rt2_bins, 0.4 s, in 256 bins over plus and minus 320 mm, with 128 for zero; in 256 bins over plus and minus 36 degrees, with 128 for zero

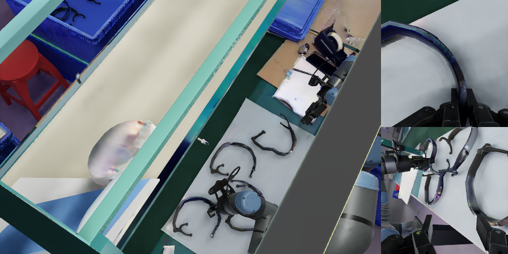R 257 -274 151, 19 89 -42, 22 -45 -86, 54. L 407 198 30, 37 2 -93, -35 -92 -16, 12. Camera 294 561 1555, 23 -36 -90, -85 -53 0

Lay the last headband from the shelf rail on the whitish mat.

0 128 128 128 128 128 128 97 128 128 128 128 128 128 243
